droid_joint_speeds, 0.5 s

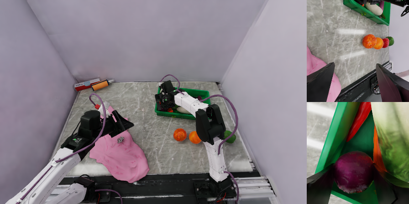R joints 24 130 104 -33 -1 10, 486 -84 50, 48 23 -85, 28 -95 -10, 67. L joints -20 58 43 -16 20 -47, 263 122 204, 64 -60 -47, -7 -66 75, 75. Camera -73 5 823, 62 -3 -79, -4 -100 1

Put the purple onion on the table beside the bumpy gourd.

[-0.01, 0.03, 0.63, -0.62, 0.01, -0.01, 0.34, 0.00, 0.00, 0.00, 0.00, 0.00, 0.00, 0.12]
